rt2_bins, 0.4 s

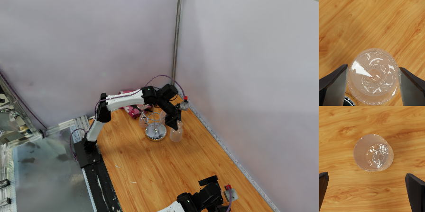R 455 -299 198, 83 3 -56, -15 -95 -27, 92. L 485 78 261, 46 -65 -60, -72 -67 17, 56. Camera 88 -442 1174, 31 57 -76, 88 -47 0

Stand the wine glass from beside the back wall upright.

0 98 127 186 197 93 92 1 111 113 156 66 165 161 212
